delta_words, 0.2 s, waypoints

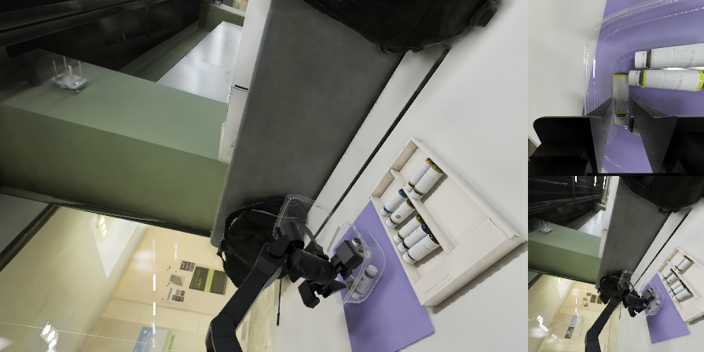R -456 358 433, -36 91 20, 93 34 11, 27. Camera 390, -45 13 88, 29 96 0

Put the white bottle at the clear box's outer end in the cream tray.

R right 1 down 8 tipaway 0 open 2
